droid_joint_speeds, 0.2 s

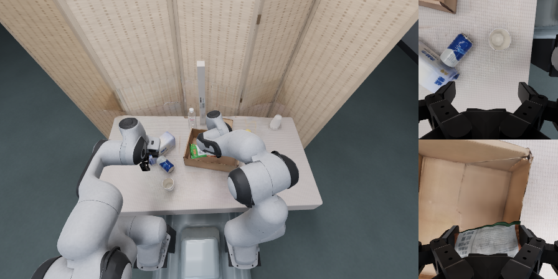R joints 10 4 7 -132 -7 130 65, 470 -123 166, -9 -12 -99, -100 -3 9, 79. L joints 0 -41 0 -153 1 112 44, 330 251 310, 0 2 -100, -100 -1 0, 85. Camera -103 -47 1197, 54 -2 -84, -1 -100 1

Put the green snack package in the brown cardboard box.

[0.01, 0.27, 0.00, 0.15, -0.03, 0.07, 0.24, 0.07, 0.00, 0.00, 0.00, 0.00, 0.00, 0.00, 0.00, 0.00]
